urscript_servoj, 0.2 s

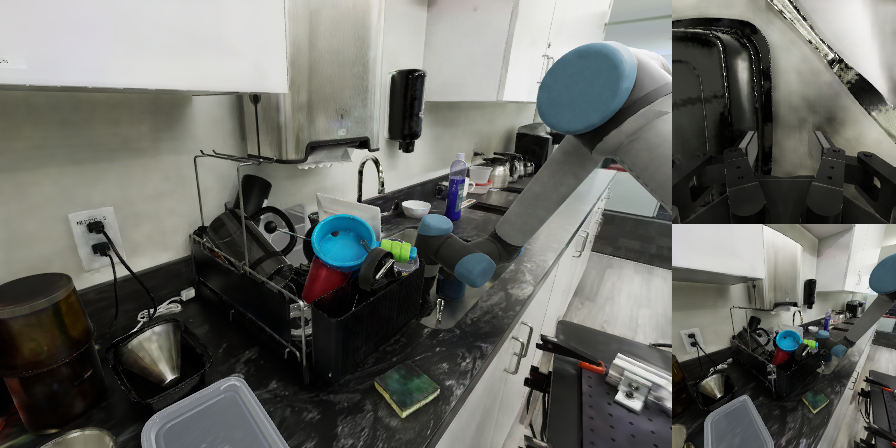R joints -195 -39 103 -166 -91 95, 664 -45 38, 19 -7 -98, -92 34 -21, 50. Camera 282 675 588, 64 -68 -34, -73 -69 0
servoj([-3.4036, -0.6726, 1.7914, -2.8918, -1.5910, 1.6638])
rq_move(105)

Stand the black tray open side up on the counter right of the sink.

servoj([-3.4574, -0.6563, 1.8177, -2.9951, -1.5405, 1.4601])
